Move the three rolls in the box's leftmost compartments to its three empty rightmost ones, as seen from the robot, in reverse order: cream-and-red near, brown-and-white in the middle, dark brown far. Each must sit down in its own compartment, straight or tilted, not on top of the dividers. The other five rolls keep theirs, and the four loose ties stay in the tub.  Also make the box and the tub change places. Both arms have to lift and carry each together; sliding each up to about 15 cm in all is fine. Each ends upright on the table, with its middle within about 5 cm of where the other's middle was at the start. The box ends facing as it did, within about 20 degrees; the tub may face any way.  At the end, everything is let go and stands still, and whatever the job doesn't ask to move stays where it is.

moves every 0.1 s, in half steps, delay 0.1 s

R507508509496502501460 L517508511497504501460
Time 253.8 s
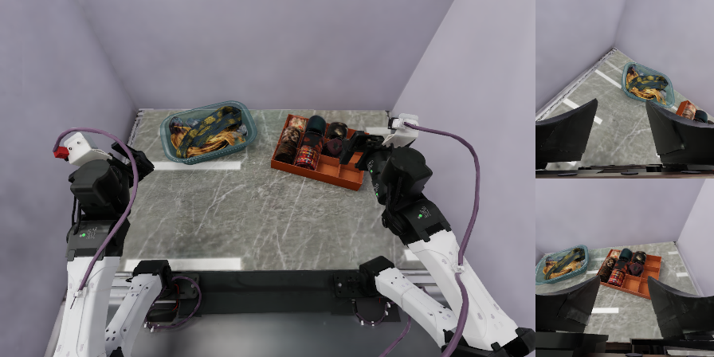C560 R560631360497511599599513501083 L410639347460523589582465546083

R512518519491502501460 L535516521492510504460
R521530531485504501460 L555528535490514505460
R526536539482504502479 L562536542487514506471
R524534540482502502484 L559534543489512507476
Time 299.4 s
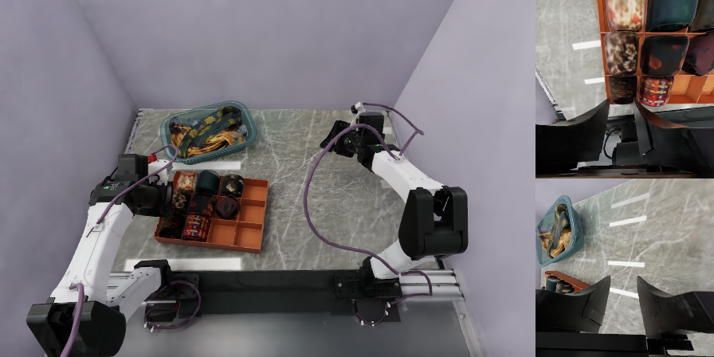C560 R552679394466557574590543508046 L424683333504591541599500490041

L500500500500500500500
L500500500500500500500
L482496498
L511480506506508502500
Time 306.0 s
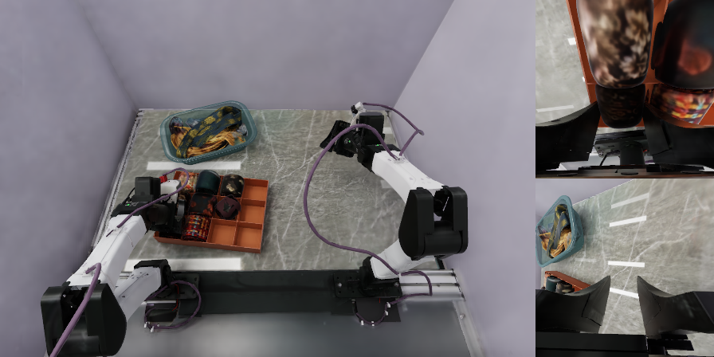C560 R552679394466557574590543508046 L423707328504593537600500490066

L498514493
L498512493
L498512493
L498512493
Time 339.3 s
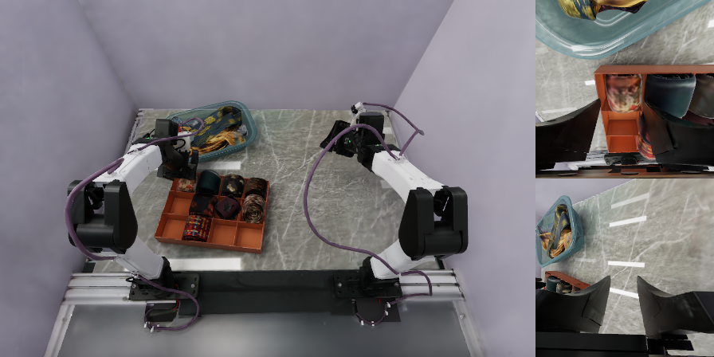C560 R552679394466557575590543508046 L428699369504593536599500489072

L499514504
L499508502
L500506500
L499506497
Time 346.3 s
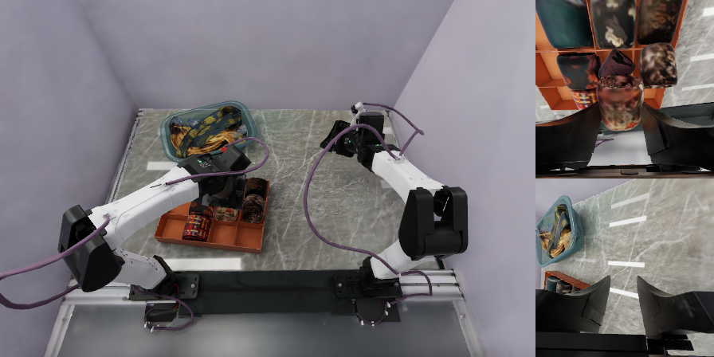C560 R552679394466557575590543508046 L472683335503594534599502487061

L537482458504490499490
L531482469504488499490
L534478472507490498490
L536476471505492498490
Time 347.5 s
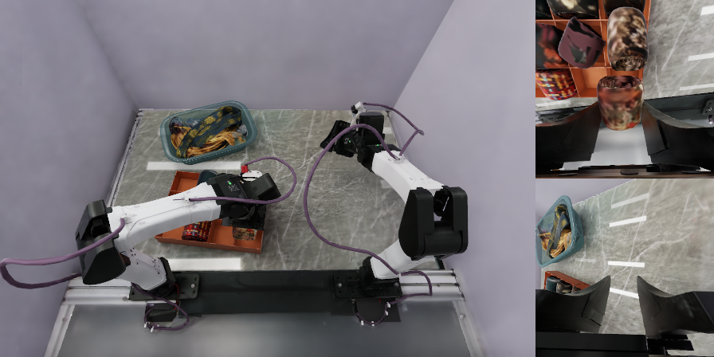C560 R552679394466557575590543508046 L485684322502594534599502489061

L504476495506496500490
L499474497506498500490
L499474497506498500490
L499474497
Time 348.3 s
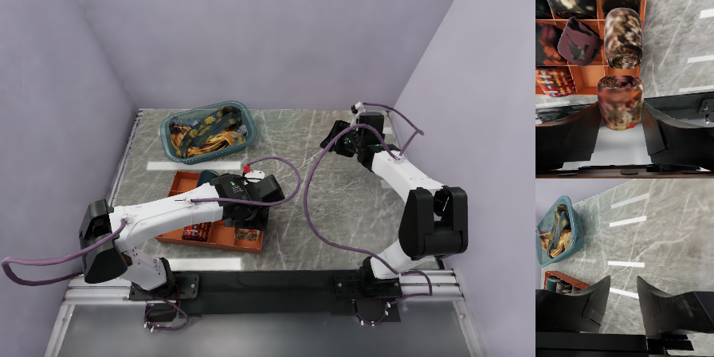C560 R552679394466557575590543508046 L487682322501593536599502490061

L496496499
L498496499
L500496500
L503496499
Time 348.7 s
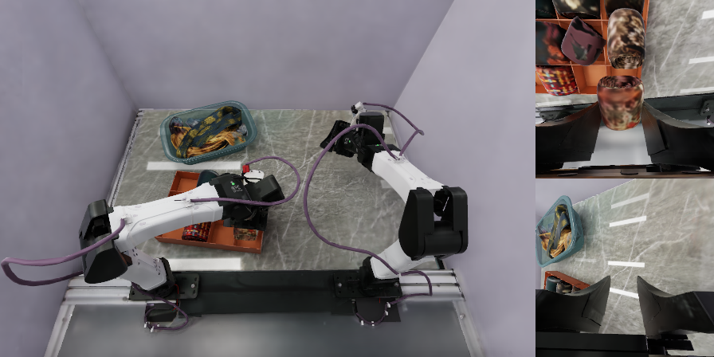C560 R552679394466557575590543508046 L486682322500593536600504491061

L503496499
L501496498
hold
hold
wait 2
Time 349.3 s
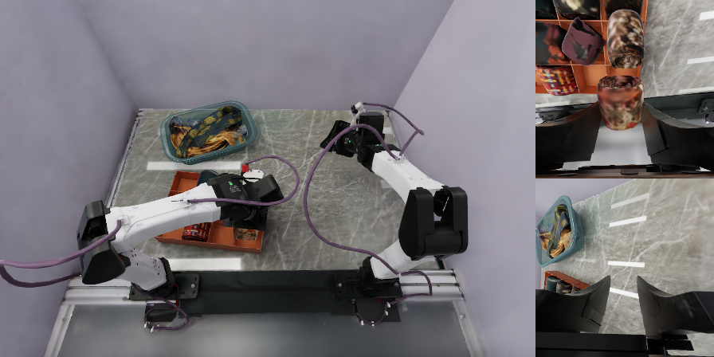C560 R552679394466557575590543508046 L486681322501593537600502491061

hold
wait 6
R485498488495500496528 L482502502
R470496476489500494528 L464502504
R449492458481500489520 L435500508
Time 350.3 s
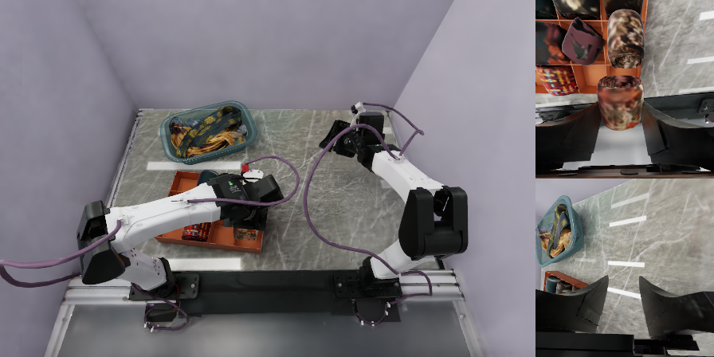C560 R552679394467558574590542507063 L485681321501593537600503491061

R432484446477500487500 L419496513
R434472446479502488500 L419496513
R440474442477504487500 L419498511
R445482440473508486500 L419502507496508499490
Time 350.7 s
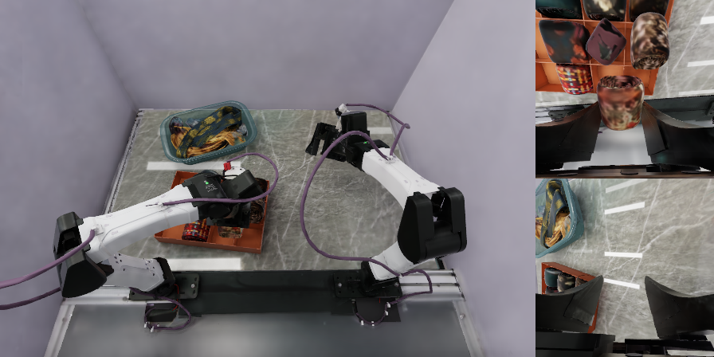C560 R541679387468567567592538507073 L474680323501593538600502494061

R444490437470508483500 L416504508496508501490
R440494431468508482500 L416502510496510501490
R442502432466508481500 L416502508496512501490
R446516431463510480500 L417506506496512501490
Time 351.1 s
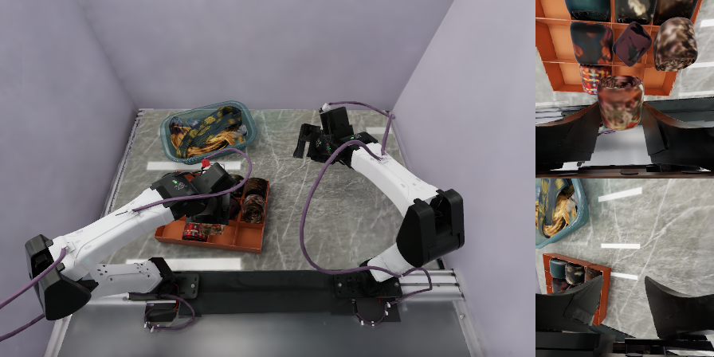C560 R529674379471575560594533504073 L460679325501592538600501495061

R447526430461510477500 L420508503495512502490
R448528428461510477500 L427506501495514502490
R449522428463508478500 L434506501493516502490
R449520430464508476500 L448508498493516502490
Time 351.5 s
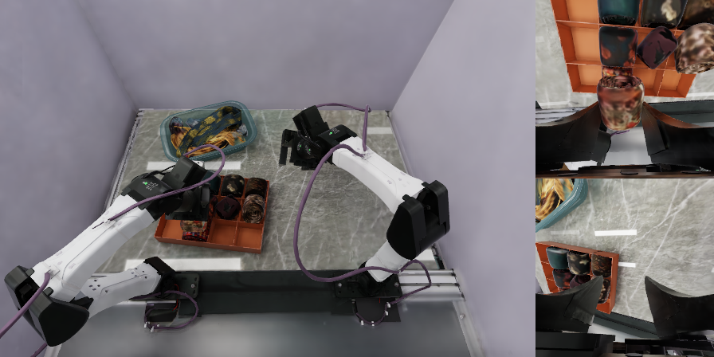C560 R518675370477585548597526500073 L447678327501592539600501496061

R449520430464508476500 L461510496493516502490
R451522429465508474500 L475510493494516500490
R453526425465508474500 L486510493492512499490
R455526424465510474500 L494510494494510500490
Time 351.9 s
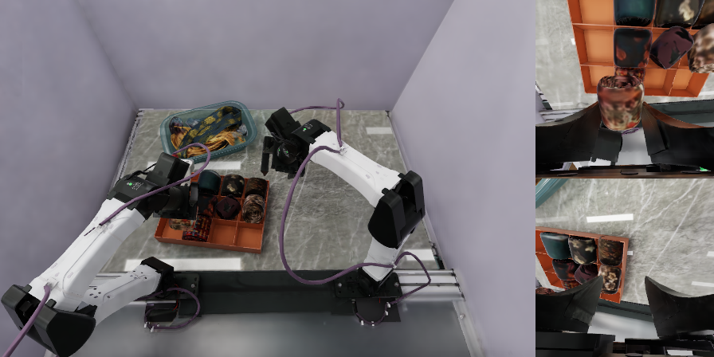C560 R506676362483592535598519498073 L440678328501592539600502494061

R457526425465508474500 L500510494494508498490
R478522443472508477500 L502510494494506498490
R485520448476508478500 L502510494494506498490
R491518450478508479500 L501508496494504498490
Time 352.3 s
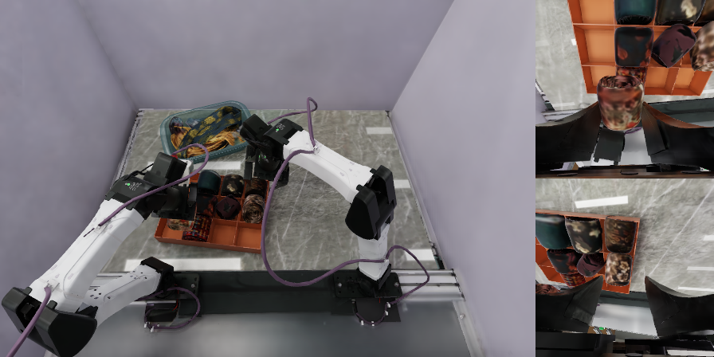C560 R496679354490597524599512496073 L439678327501592538600502492061

R485514452479506482500 L501506496494504498490
R485516454479504482500 L501506498
R490518456481502482500 L501504498
R497514463482502485500 L501504498
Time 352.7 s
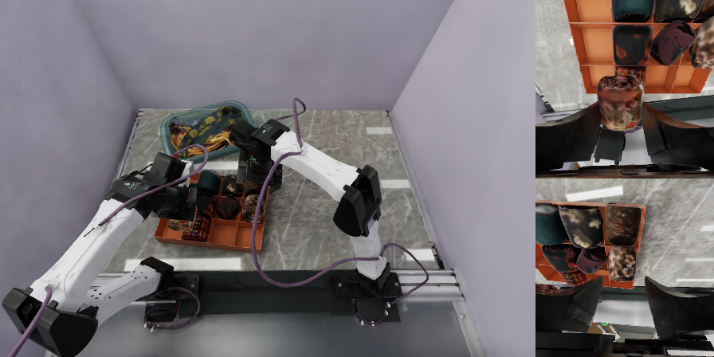C560 R491680350494598518600507493073 L439679327503593537599501490061

R502512465483504488500
R500510466483502488500
R497510467485502488500
R495512466485502488500
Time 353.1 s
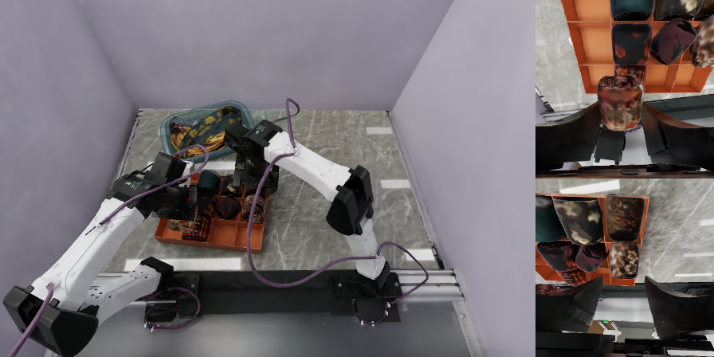C560 R490681348497599515600504492073 L439679327503593536599501489061

R498514465483502488500
R505512470485502488500
R507510475487502489500
R511510476489500490500
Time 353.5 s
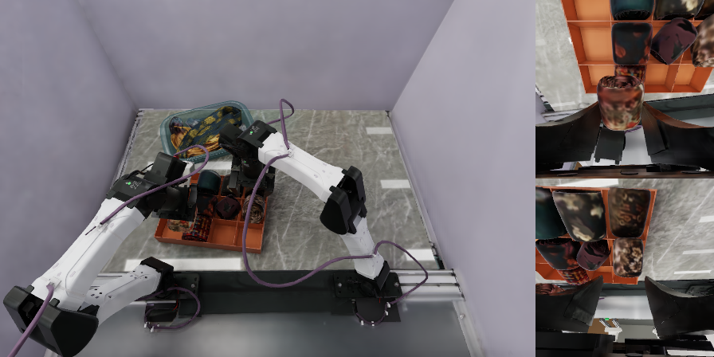C560 R488681346498599512600503492073 L439679327503593536599501489061

R510508478490500492500
R509508480490500492500
R509508480490500492500
R509508482492500493500
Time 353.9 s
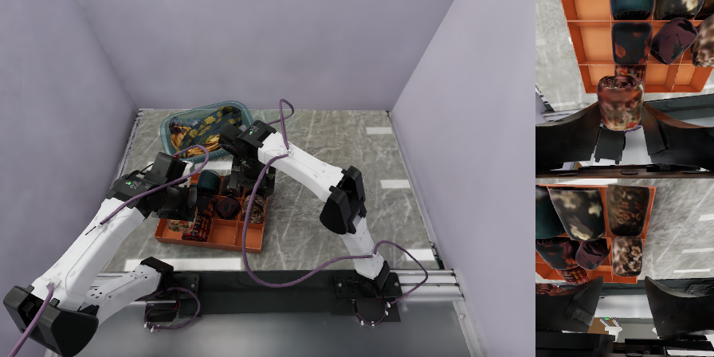C560 R488681346499599511600502492073 L439679327503593536599501489061

R505508487494500494500
R503502492
hold
hold
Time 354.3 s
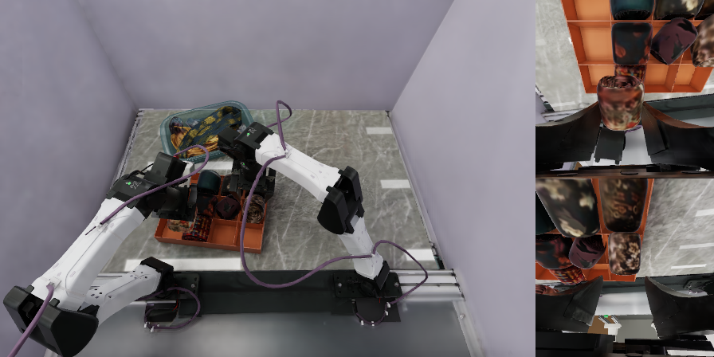C560 R489683344502600507600498492073 L439679327503593536599501489061

hold
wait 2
R501518496
R502538490502502501500
R504562489
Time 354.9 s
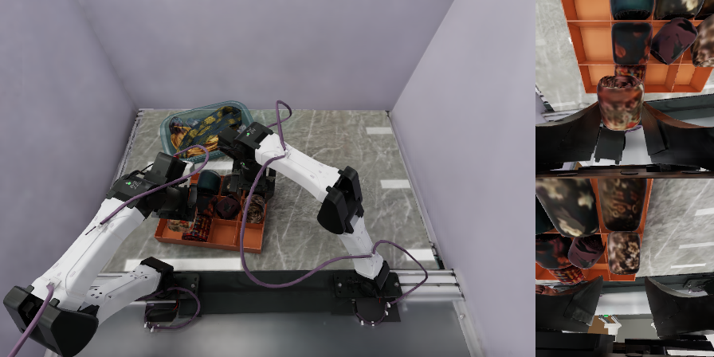C560 R489684343503600507600497492073 L439679327503593536599501489061

R499558491505502504500
R490532503509502512500
R491518507510502512500
R494514506509500510500
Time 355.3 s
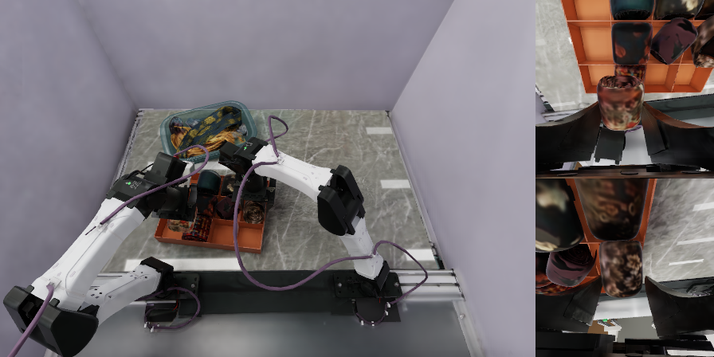C560 R490696341506600504599494491073 L439679327503593536599501489061

R496514505507500509500
R496510505508500507500
R496504505508500507500
R496498505506500506500
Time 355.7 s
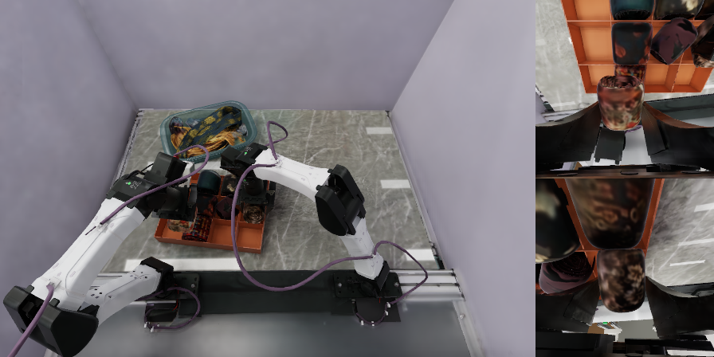C560 R490700341506600505599495491073 L439679327503593536599501489061

R499500504506500506500
R501502503504500506500
R501506503505500504500
R499502502505500504500
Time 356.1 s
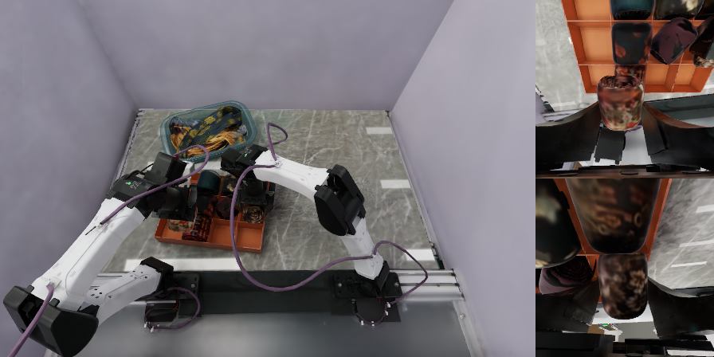C560 R489702341505600505599496490073 L439679327503593536599501489061

R499496504505500504500
R501496503
R502496501
R502496501
R502496501
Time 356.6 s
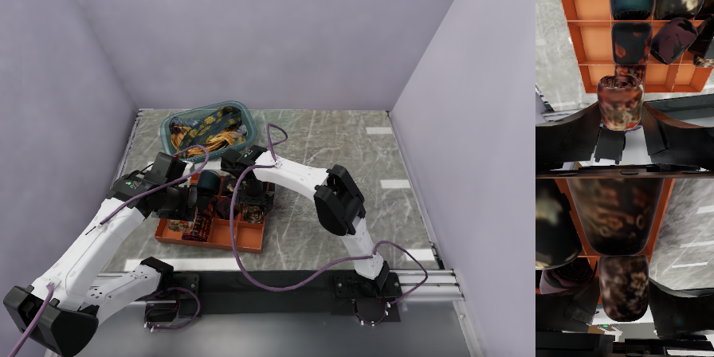C560 R489703342504600506599497490073 L439679327503593536599501489061

R502494501
R502492501
R502492501
R502494501
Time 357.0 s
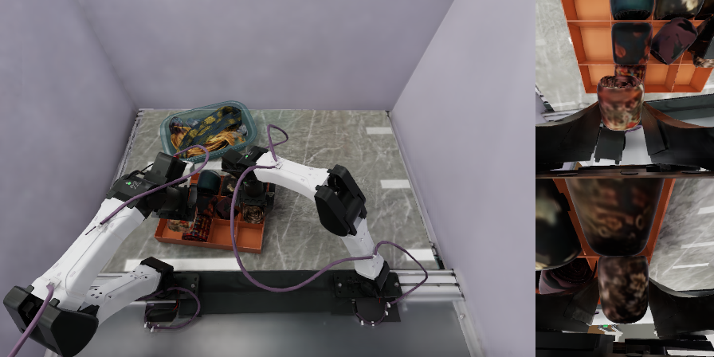C560 R489703342503600506599498490073 L439679327503593536599501489061

R501494503
R502496501
hold
hold
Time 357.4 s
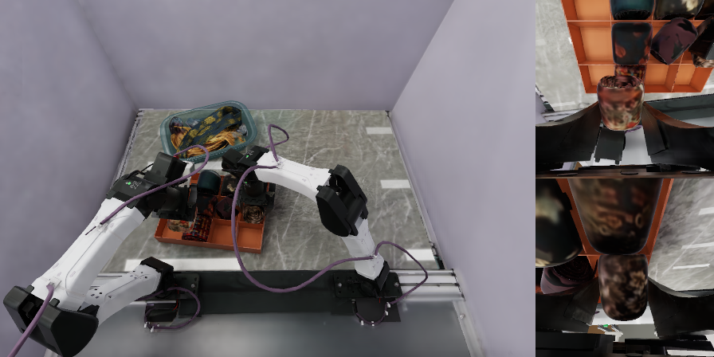C560 R489702342502600507600498490073 L439679327503593536599501489061

hold
hold
R502500501500500500467
R502500501500500500467
R500500500500500500475
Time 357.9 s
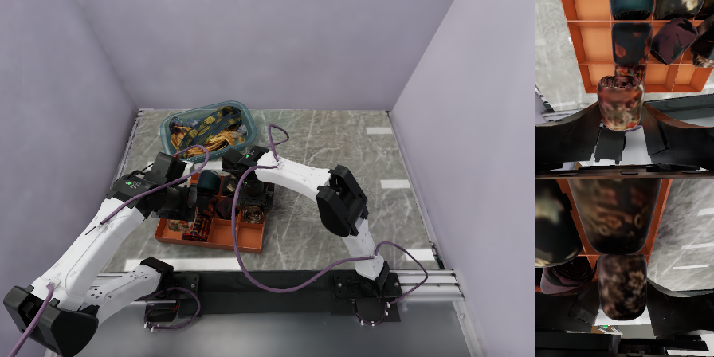C560 R489702342503600508600498490063 L439679327503593536599501489061

R500500500500500500480
R500500500500500500480
R500500500500500500480
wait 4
R497484501502500501490
R496468501506500500490
R496462501522500497490
R491456501537502498490
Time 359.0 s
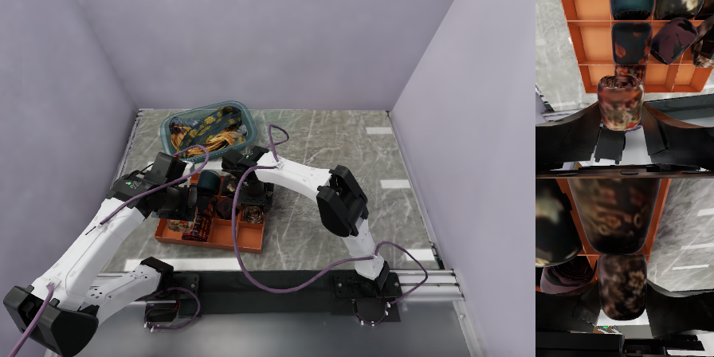C560 R489702342503600509600498490060 L439679327503593536599501489061

R490456503550502497490
R496466505555506496490
R497478514559508496490
R497484520562510495490
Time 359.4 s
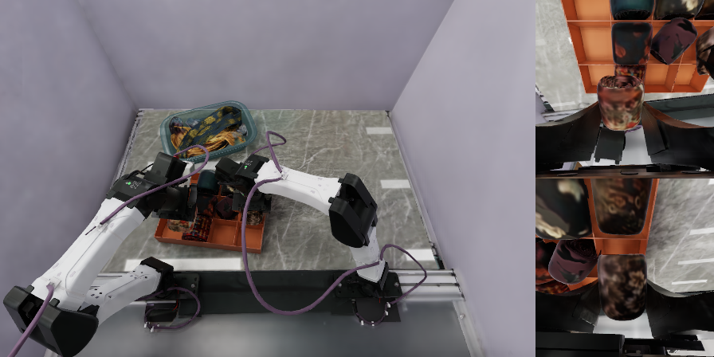C560 R488695339505596529600498492060 L439679327503593536599501489061

R493484525559510496490
R490480526558510498490
R492482527542508501490
R497486526529508502490
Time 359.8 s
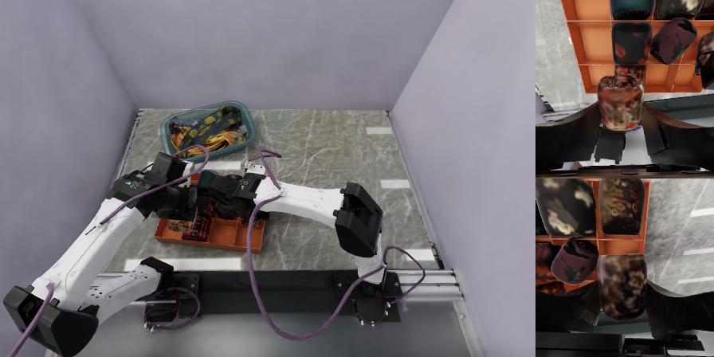C560 R488694338508586551599496490060 L439679327503593536599501489061

R497488526518506502490
R498490523512504502490
R500494517510504502490
R499494515508504501490
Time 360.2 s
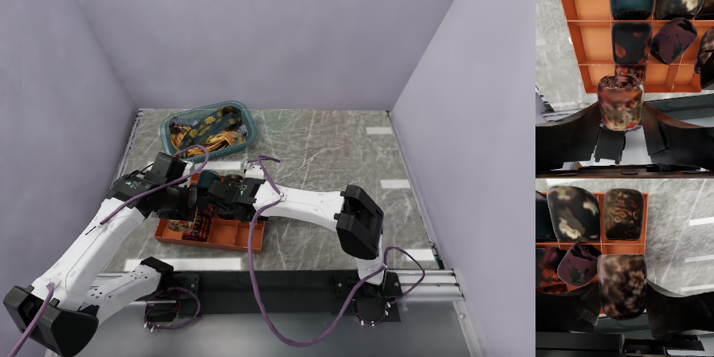C560 R487693339508582557599498489060 L439679327503593536599501489061

R500496513506504500490
R499498508
R498498506
R499500504
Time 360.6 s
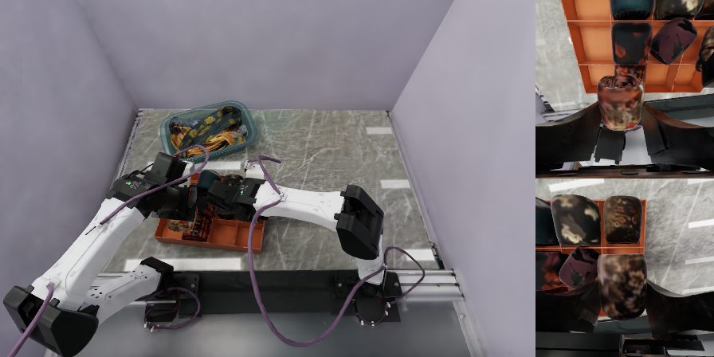C560 R488692340509580560599498488060 L439679327503593536599501489061

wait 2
R500502506
R500504511502498501490
R503506516504498499490
R505508517
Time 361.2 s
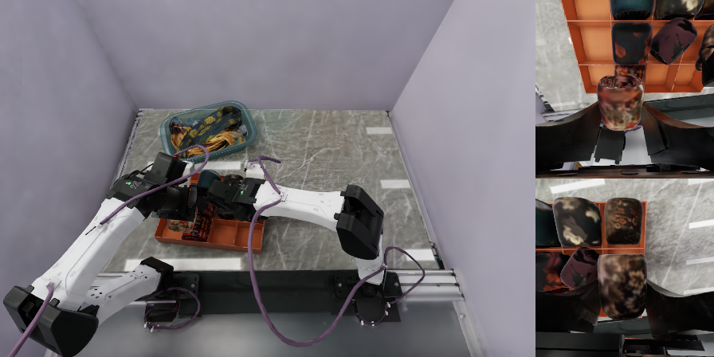C560 R487692341508579560599499487060 L439679327503593536599501489060

R509518512
R511528506
R512536502
R510540502
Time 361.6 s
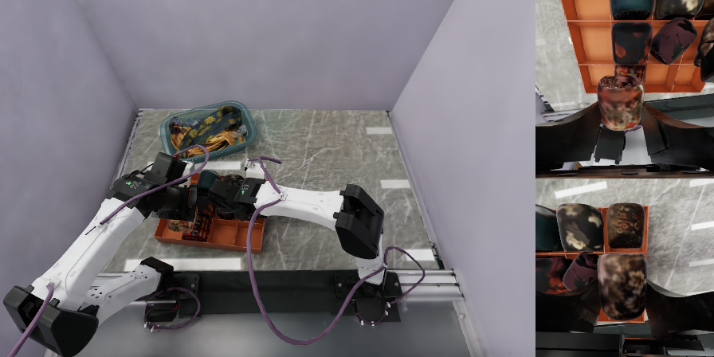C560 R487693343508578562599501487060 L439679327503593536599501489060

R510546502
R508548503
R508542503
R506542500498498495490
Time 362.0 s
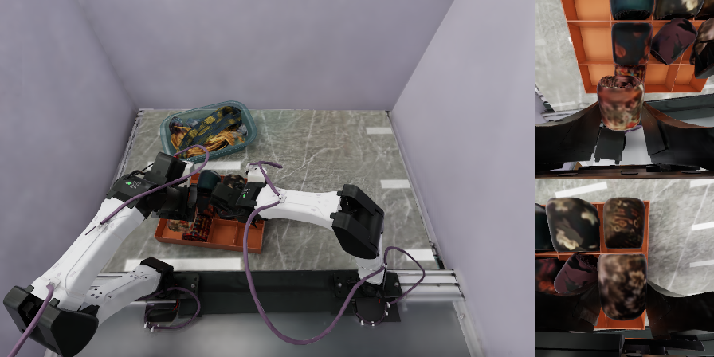C560 R488698343507578562599501487060 L439679327503593536599501489060

R506542500498498493490
R509546499496498492490
R510548497496498492490
R510546497497498490490
